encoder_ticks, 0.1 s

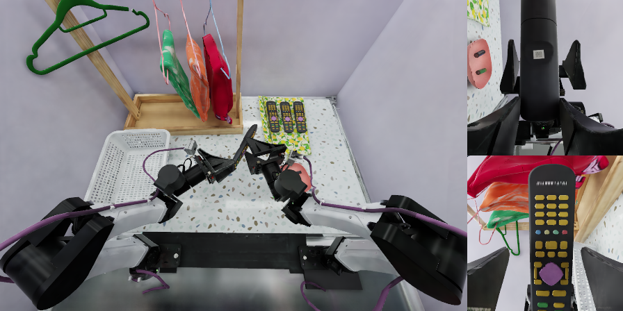R joints 46 90 28 62 27 90, 331 -27 202, 95 32 -1, -1 1 -100, 84. L joints -29 85 18 67 24 -91, 268 37 196, 59 -80 1, 1 2 100, 47. Camera 29 26 703, 47 0 -88, 1 -100 0
2572,3075,2365,2757,2360,3071,84,1715,3010,2258,2809,2322,1015,47

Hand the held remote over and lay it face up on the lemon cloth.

2556,3097,2378,2752,2339,3071,84,1715,3013,2257,2810,2327,1015,0
